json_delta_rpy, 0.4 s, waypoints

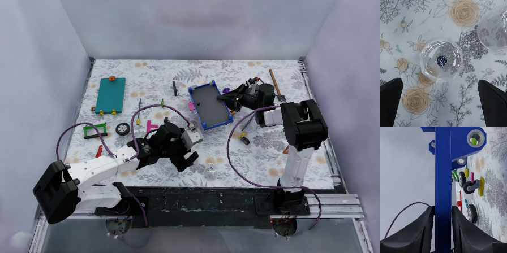R 420 -90 126, 54 83 -15, -8 -12 -99, 18. L 172 54 92, 30 -66 -69, -91 -42 1, 74. Camera -194 36 937, 50 1 -86, 0 -100 -1

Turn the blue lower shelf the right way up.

{"right": {"position": {"x": -0.1, "y": 0.0, "z": 0.3}, "grip": 0.00}, "left": {"position": {"x": 9.9, "y": -22.6, "z": -27.7}, "rotation": {"roll": -0.9, "pitch": -1.3, "yaw": 0.6}}}
